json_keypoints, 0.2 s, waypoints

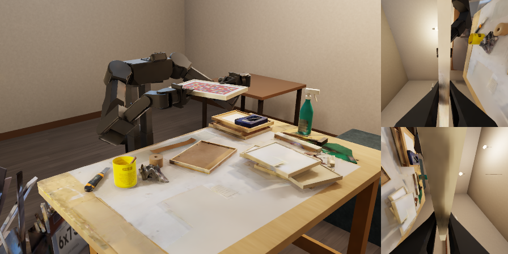R 463 -98 381, 0 100 2, -1 -2 100, 19. L 459 104 378, 0 -100 1, 1 -1 -100, 19. Camera 1662 -1186 806, -70 63 -34, 67 74 0
{"right": {"points": [462.2, -217.9, 379.0, 462.9, -97.6, 361.5, 462.5, -98.2, 400.3]}, "left": {"points": [459.7, 223.6, 376.7, 459.4, 103.4, 359.0, 459.2, 103.9, 397.8]}}

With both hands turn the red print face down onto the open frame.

{"right": {"points": [458.9, -219.6, 370.4, 460.3, -99.7, 331.1, 460.0, -99.6, 409.4]}, "left": {"points": [459.6, 222.7, 368.8, 459.0, 102.7, 359.4, 459.0, 102.8, 379.4]}}
